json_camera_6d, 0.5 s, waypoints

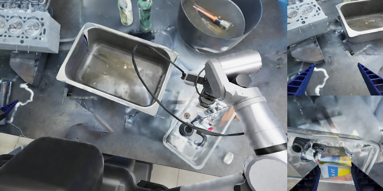R 261 7 713, 6 27 96, 48 -85 21, 62. L -558 -4 688, 43 -55 71, 85 51 -12, 103. Camera 874, -2 -24 -97
{"right": {"position": [0.261, 0.007, 0.713], "rotation": [-0.877, -0.446, 0.177, 0.477, -0.853, 0.214], "gripper": 0.062}, "left": {"position": [-0.558, -0.004, 0.688], "rotation": [0.298, -0.661, -0.689, 0.850, 0.512, -0.124], "gripper": 0.103}}

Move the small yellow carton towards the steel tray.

{"right": {"position": [0.280, -0.032, 0.672], "rotation": [-0.875, -0.437, 0.210, 0.477, -0.851, 0.217], "gripper": 0.057}, "left": {"position": [-0.558, -0.004, 0.688], "rotation": [0.298, -0.661, -0.689, 0.850, 0.512, -0.124], "gripper": 0.103}}
